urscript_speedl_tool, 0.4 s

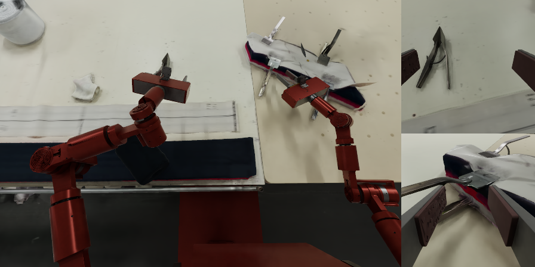R 384 647 488, -40 30 87, 91 0 42, 41. L -106 532 397, 10 62 78, 98 9 -19, 94. Camera 716, 0 95 30, 100 0 0

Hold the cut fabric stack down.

speedl(in_tool([-0.022, -0.022, 0.009, 0.03, 0.00, -0.01]), a=5) # right
rq_move(142) # right
speedl(in_tool([0.000, 0.000, 0.000, 0.00, 0.00, 0.00]), a=5) # left
rq_move(1) # left
